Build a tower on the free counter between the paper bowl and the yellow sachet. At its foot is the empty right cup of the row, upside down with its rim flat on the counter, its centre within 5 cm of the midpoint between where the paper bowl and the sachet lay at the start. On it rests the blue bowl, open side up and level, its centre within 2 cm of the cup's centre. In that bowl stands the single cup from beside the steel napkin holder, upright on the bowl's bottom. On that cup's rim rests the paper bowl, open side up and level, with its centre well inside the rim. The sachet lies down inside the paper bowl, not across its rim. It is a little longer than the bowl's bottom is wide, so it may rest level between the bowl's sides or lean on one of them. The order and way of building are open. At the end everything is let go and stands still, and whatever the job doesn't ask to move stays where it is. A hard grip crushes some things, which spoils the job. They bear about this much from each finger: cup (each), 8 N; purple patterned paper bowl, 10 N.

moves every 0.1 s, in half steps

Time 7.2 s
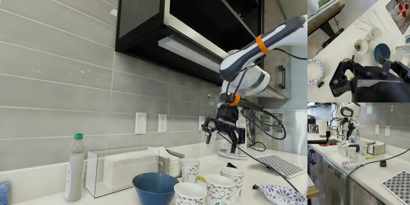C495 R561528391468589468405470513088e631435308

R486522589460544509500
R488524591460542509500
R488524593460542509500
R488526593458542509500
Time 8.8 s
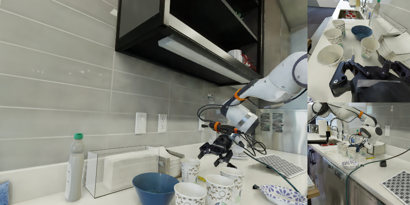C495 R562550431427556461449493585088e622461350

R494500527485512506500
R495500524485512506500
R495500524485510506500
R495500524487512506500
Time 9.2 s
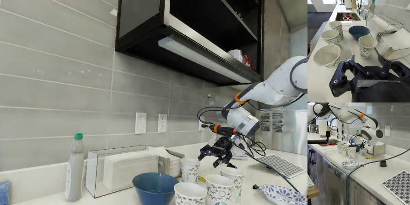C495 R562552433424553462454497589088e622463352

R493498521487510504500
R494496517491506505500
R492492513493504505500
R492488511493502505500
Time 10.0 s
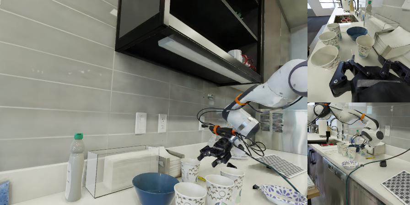C495 R562552435422551463457500590088e622465353

R497496504
hold
hold
hold
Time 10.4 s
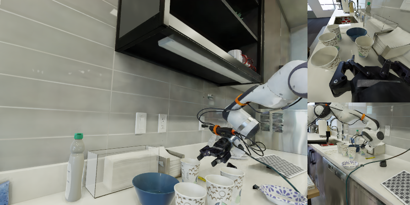C495 R562552436422550462457500590088e623466354

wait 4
R481510491
R464520483
R441536472
R428550464
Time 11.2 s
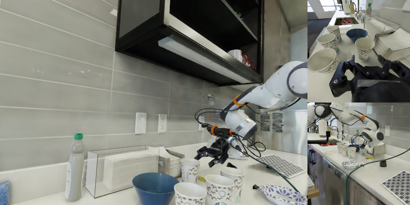C495 R556553434422548461456501590088e621466354

R436552469
R441550470
R449546473504504497500
R457542476504504499500
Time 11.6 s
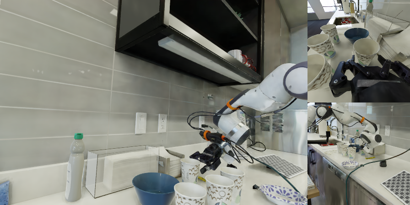C495 R547559429422548460455502589088e617467353

R461540477506504499500
R476532485506504497492
R489524490506504497492
R499516496506504497493
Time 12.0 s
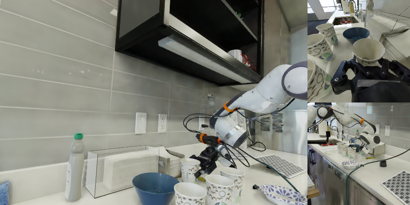C495 R542562427422548460456503590080e615468353

R502512498506504499500
R504512499506504499500
R504512497506502499500
R503510494506502499500
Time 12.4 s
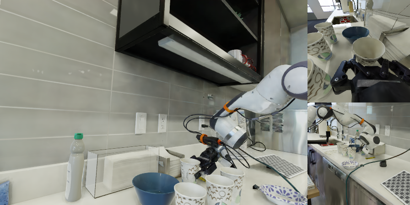C495 R543563427422548461457502590080e615468353

R501504494
R499498494
R499492494
R501480496
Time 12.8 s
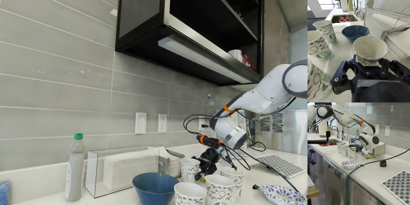C495 R542564427421549462457500590080e615467352

R502474498
R504464501
R504460501
R504440499
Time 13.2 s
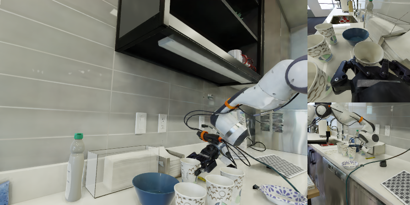C495 R542558427421549464457498590080e616464350

R504424499
R507408495495498495500
R507400491495498495500
R510412487493496495500
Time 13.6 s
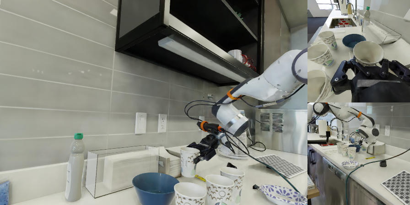C495 R541545429420549466459496591080e617459347

R512430485493494495500
R514462484493494493500
R514488486493494493500
R514504486493494493500
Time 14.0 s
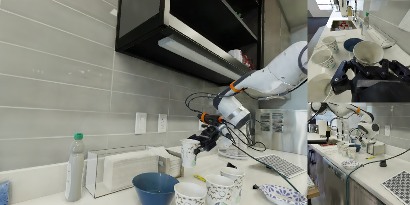C495 R541537428419549466459496591080e619456344

R514508488493494493500
R513508490493494493500
R513506490493494493500
R509504493495496495500
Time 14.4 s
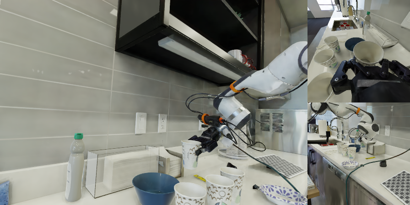C495 R542538427421549464458499591080e619456344

R504502499496496497500
hold
R499500506
R497500508
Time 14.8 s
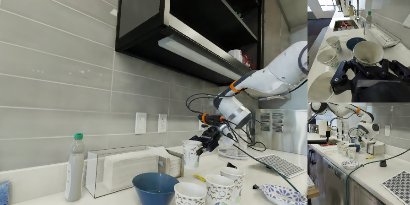C495 R543538426422550463457500590080e619456344

R497502508
R497504508
R499506506
R499504504
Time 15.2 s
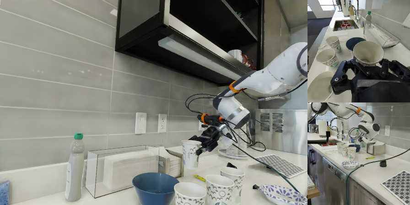C495 R542538427422550462457500590080e619457345

hold
hold
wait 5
R484498484
R466498469
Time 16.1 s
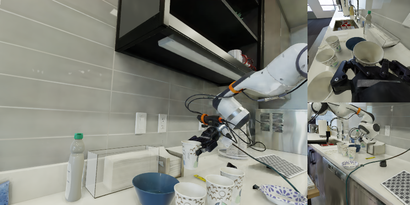C495 R542538427422550462456500590080e618457345

R442498452498498500500
R426498438498498500500
R424498435
R424498435502502500500
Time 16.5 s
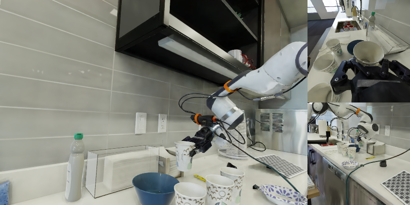C495 R532539419424549457452502588080e615457343

R424496435502502500500
R426494436
R424494435500504502500
R422496435
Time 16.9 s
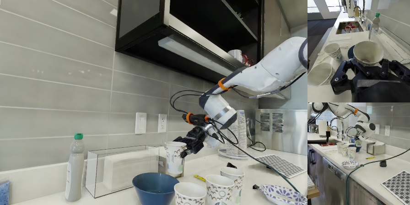C495 R521538410426549454449502586080e612455340

R422496435500506502500
R424508435502506502500
R426518436502504500500
R431526440
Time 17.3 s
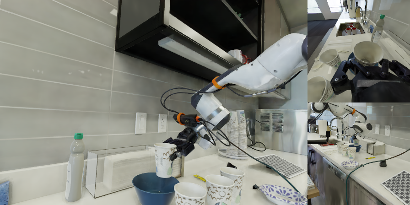C495 R510539401427549453447502585080e609454337

R450542455500506500500
R468550471500508502500
R482556487500508502500
R488556496502508502500
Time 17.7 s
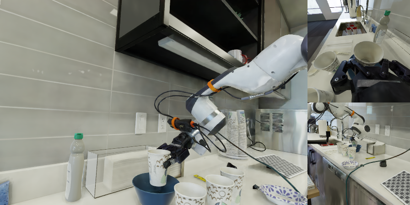C495 R505545396427549452447504585080e607455337

R488548498504506503500
R488540498506506503500
R488534500505506505500
R488530500505506505500
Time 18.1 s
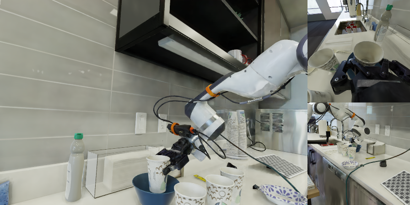C495 R505550396427548452447504585080e606457338

R490528501505506505500
R492528501506506503500
R492528501504506503500
R490522501504506503500
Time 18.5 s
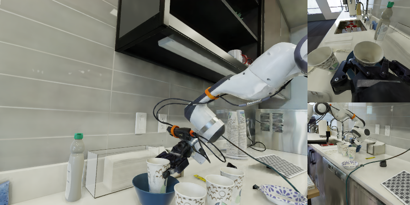C495 R505553396427548452447504585080e605458339

R490518501506506503500
R490512503506506503500
R490510503505506505500
R490508503505506505500
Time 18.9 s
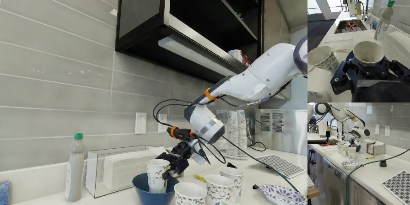C495 R504554396427548452447504585080e605458339

R490508503506506503500
R494510499504506503500
R498506498
R501502496
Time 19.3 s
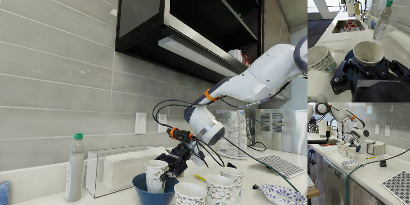C495 R503555396425548455449502586080e605458339

R503498496
R502494498
R502494498
R502494498
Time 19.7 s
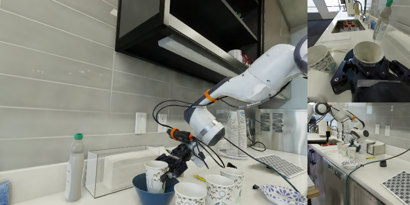C495 R503555396425548455449502586080e605458339

R502494498
R502496498
hold
hold
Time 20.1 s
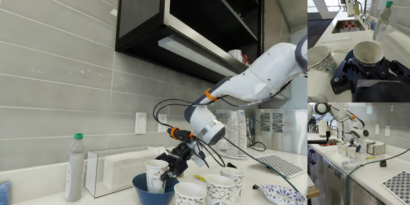C495 R504555396425548455449501586080e605458339

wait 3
R500506500498500502500
R498512500496500503500
R498518502493500505500
R498522502496498503500
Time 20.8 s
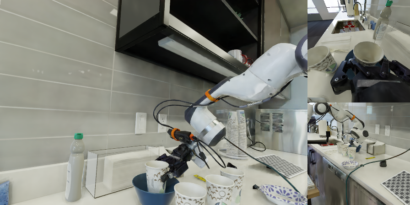C495 R504556395424547455450502587080e605458339

R497526504
R497520504
R497514506
R497508508497498504508
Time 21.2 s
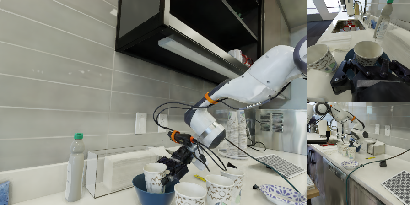C495 R504558395425547455450503586080e604459339

R495506507497498504508
R495506507497498504507
R495504507
R495502507
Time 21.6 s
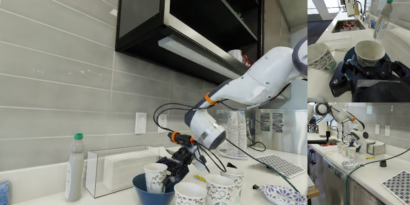C495 R504559395424547455450503587088e604459340

R495498505
R496496501
R498496500
hold
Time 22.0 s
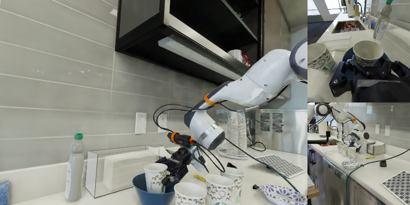C495 R503559396424546454449503586088e604460341

hold
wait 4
R521498509
R538496519
R559468530
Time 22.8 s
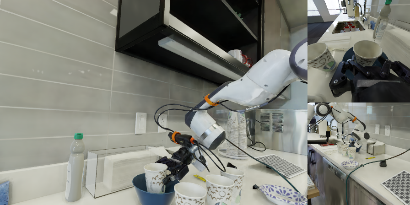C495 R505558397424545454450503586088e605460342

R574442538
R591418540
R604402536
R608414523503498494500
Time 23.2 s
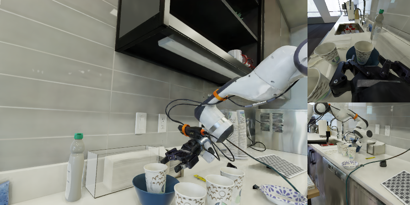C495 R517548405423543454449502586088e611457342

R608434510503498492500
R603456500501500492500
R604472490499500490500
R605478486499500492500
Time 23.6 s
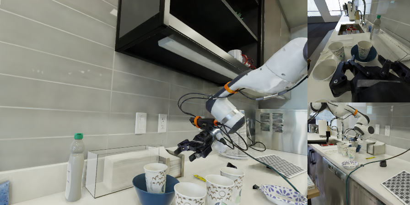C495 R531540409423544454450501586088e617453340

R607478486501498492500
R609478488503498492500
R609482488503498494500
R609484488503498494500
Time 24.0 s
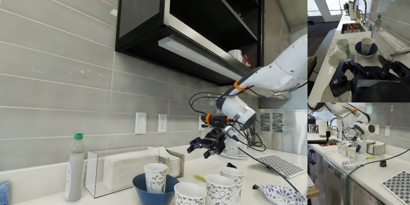C495 R545537410423545454450502586088e622450338

R609492488505498495500
R608496490505498495500
R606500490505498495500
R606506490505498495500
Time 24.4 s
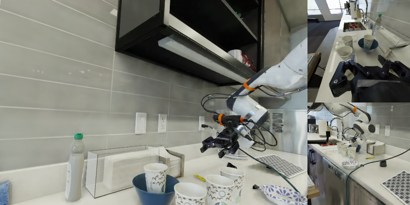C495 R560536412424546455450501586088e626449338

R606510490503498492500
R604514490503498492500
R602520489503498494500
R600524491505498495500
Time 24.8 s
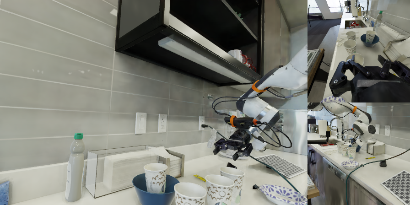C495 R575538413424548456450501587088e630449338

R598530491505498495500
R570524489503496494500
R560532490503496494500
R550536489503496494500
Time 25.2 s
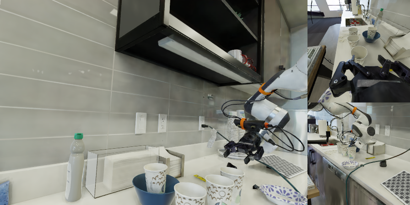C495 R586541414424549457451500587088e632449339

R546542488503496494500
R544540490501496494500
R540536491501496494500
R532532490503496494500
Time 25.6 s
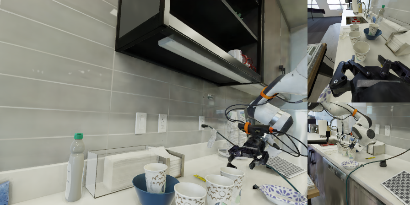C495 R590546413425550457450500587088e633450341

R526528489503496494500
R521526491503496494500
R519526490503498494500
R519528490503498494500
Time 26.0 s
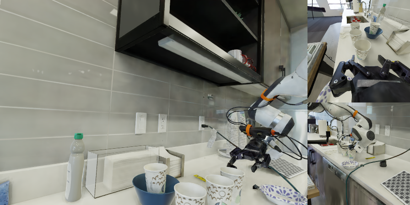C495 R592548413425550457450500587088e633451342

R519528490503498494500
R517524492503498494500
R515520492503498492500
R515516494503498492500
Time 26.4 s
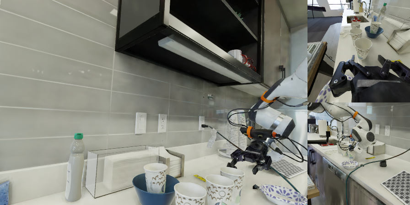C495 R593550413425550456450500586088e633452343

R513514494503498492500
R513514496503498492500
R513514496503498492500
R510512497505500495500
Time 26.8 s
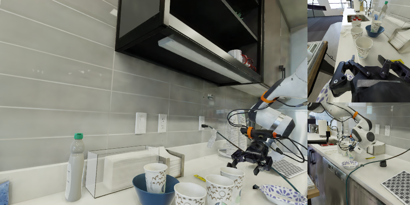C495 R594551412426551456449501586088e633452343

R506508497
R503504496
R499498496
R497494496
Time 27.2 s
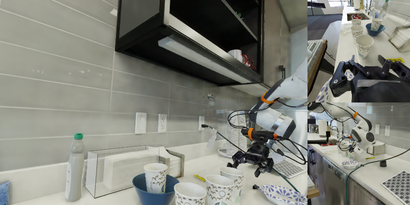C495 R595552412427552457449500586088e633452342

R497494496
R498494498
R500496498
hold
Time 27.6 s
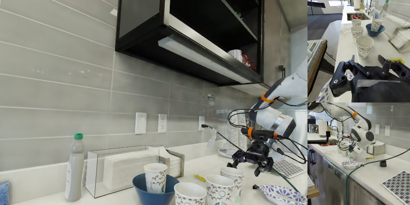C495 R594551412427553457449500586088e633451342

hold
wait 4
R481512491
R464524481
R444538468
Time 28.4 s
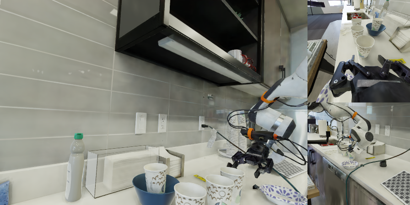C495 R593554410427553457449500586088e632451341

R427546460
R430538464
R434532469
R439526472501504506500
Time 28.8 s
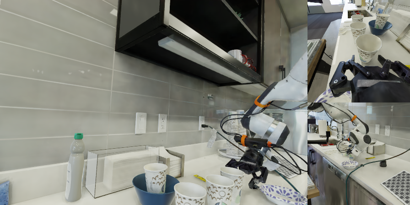C495 R584561404429554455447502585088e629451341

R447520477501506506500
R450518479501506506500
R463508489501506506490
R474500497501506506490
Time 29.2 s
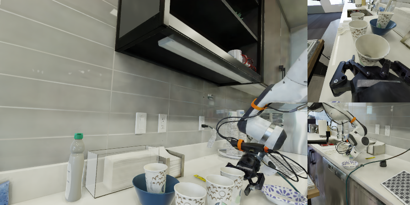C495 R578565401429554455447502585082e627451340

R483494504501506506491
R487490506501506506500
R489490507501506506500
R489490507501506506500
